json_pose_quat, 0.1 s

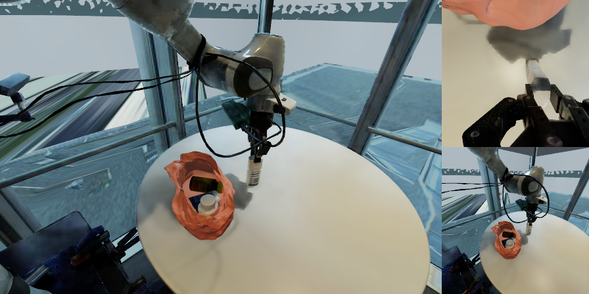R 642 -121 124, 0 1 -100, 59 81 1, 29. Camera 159 -394 505, 64 55 -54, 66 -75 0
{"arm": {"position": [0.642, -0.121, 0.124], "rotation": [0.000, 0.312, 0.950, 0.003], "gripper": 0.029}}

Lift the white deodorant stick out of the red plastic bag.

{"arm": {"position": [0.642, -0.122, 0.124], "rotation": [0.001, 0.312, 0.950, 0.002], "gripper": 0.044}}
